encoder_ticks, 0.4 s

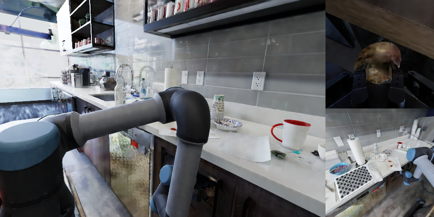R joints -202 -12 109 -248 -80 145, 649 -70 -240, 87 -16 -47, -7 90 -43, 38. Camera 18 -437 287, 62 75 -22, 77 -63 4
-252,1908,3293,-776,1142,3699,38

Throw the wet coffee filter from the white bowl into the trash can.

-249,1914,3278,-767,1141,3701,0
